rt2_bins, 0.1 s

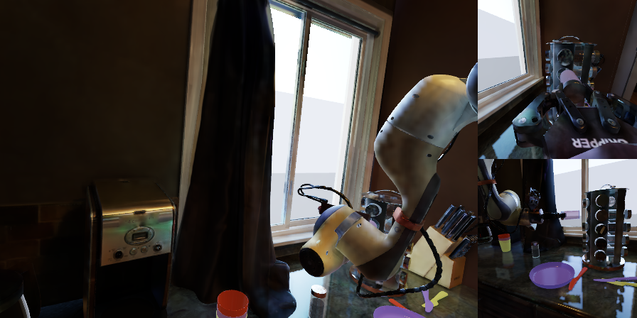R 508 -186 242, 26 -96 -1, -96 -26 -1, 44. Camera 32 588 525, 86 -50 -10, -50 -86 8

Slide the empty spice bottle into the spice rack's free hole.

0 129 126 128 128 128 128 246
